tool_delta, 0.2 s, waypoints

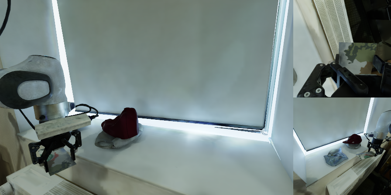R -305 304 427, -4 100 0, -70 -3 -72, 75. Camera 339, -1 21 98, 100 5 0

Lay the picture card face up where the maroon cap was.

R554467448503503497489
